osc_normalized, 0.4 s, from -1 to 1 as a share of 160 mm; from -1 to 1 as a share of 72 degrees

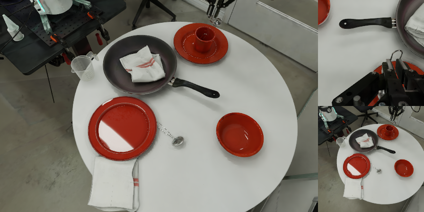R 671 227 281, 9 -39 -92, -99 -12 -5, 12. Camera 922 -329 741, -30 35 -89, 75 67 1

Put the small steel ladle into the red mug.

[-0.122, 0.387, -0.166, -0.164, -0.075, 0.308, 1.00]
